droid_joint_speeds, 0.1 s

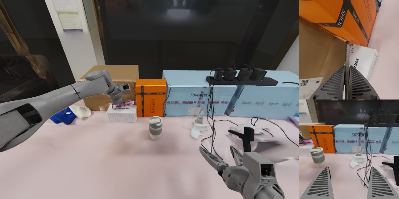R joints -129 3 9 -163 6 -17 7, 335 -259 211, 92 1 -40, 2 -100 1, 119. L joints -7 43 62 -92 4 53 -46, 732 198 149, 56 -11 -82, -81 -30 -51, 12. Base. Camera 48 26 664, 82 -2 -58, -1 -100 1

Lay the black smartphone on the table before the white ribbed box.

[0.00, 0.00, 0.00, 0.00, 0.00, 0.00, 0.00, 0.01, 0.10, 0.28, -0.38, -0.68, -0.30, 0.47, -0.03, 1.00, 0.000, 0.000, 0.00]
